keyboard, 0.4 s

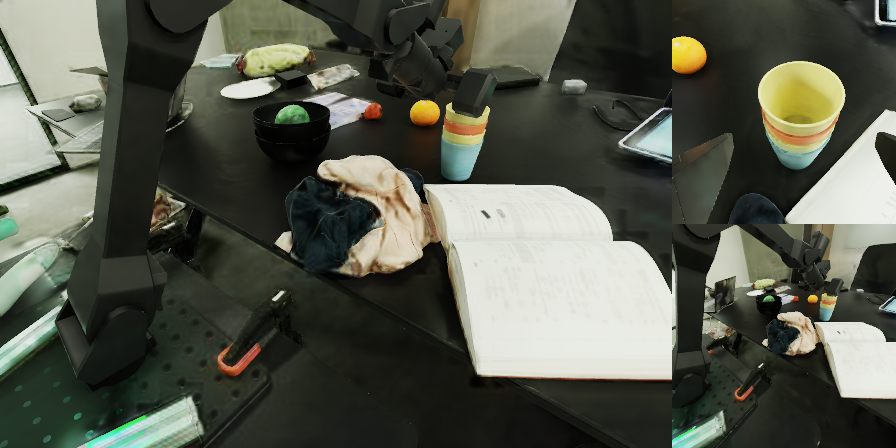R 184 204 628, 59 57 58, 70 1 -71, 86. Camera 374, -1 59 81, 100 2 0

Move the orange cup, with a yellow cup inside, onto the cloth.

> d30 f27 w31
